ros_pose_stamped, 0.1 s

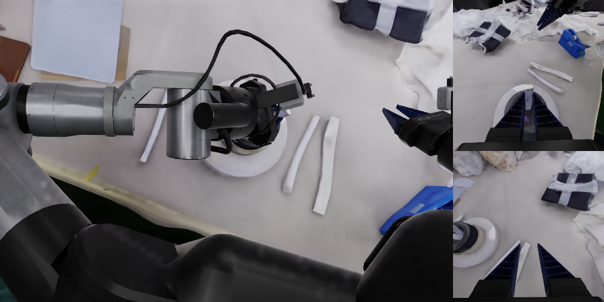R 456 -264 222, 59 36 -72, 52 -85 0, 38. L 358 -16 194, 43 -72 -55, -85 -52 2, 18. Camera 93 230 849, 22 -23 -95, 27 -92 29
right_pose: {position: {x: 0.4562, y: -0.2638, z: 0.2222}, orientation: {x: -0.892, y: -0.252, z: -0.361, w: 0.101}}
right_gripper: {position: 0.0383}
left_pose: {position: {x: 0.3583, y: -0.0158, z: 0.1940}, orientation: {x: 0.769, y: -0.426, z: 0.411, w: 0.241}}
left_gripper: {position: 0.0176}

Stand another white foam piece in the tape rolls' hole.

right_pose: {position: {x: 0.4560, y: -0.2636, z: 0.2222}, orientation: {x: -0.892, y: -0.252, z: -0.362, w: 0.101}}
right_gripper: {position: 0.0388}
left_pose: {position: {x: 0.3581, y: -0.0161, z: 0.1837}, orientation: {x: 0.771, y: -0.425, z: 0.410, w: 0.240}}
left_gripper: {position: 0.0026}
